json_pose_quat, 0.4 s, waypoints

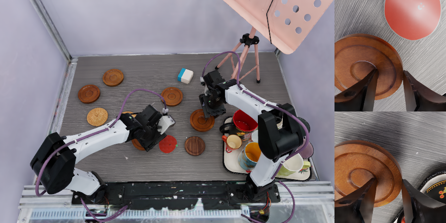R 317 -161 62, 26 12 -96, 25 -97 -5, 36. L 197 102 63, 25 -27 -93, -81 -58 -5, 37. Camera -172 10 951, 50 2 -86, -1 -100 -2
{"right": {"position": [0.317, -0.161, 0.062], "rotation": [0.045, -0.982, -0.121, -0.138], "gripper": 0.036}, "left": {"position": [0.197, 0.102, 0.063], "rotation": [0.064, 0.871, -0.453, 0.178], "gripper": 0.037}}

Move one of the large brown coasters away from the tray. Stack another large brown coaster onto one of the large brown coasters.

{"right": {"position": [0.340, -0.079, 0.043], "rotation": [0.050, -0.972, -0.189, -0.131], "gripper": 0.023}, "left": {"position": [0.196, 0.102, 0.062], "gripper": 0.023}}
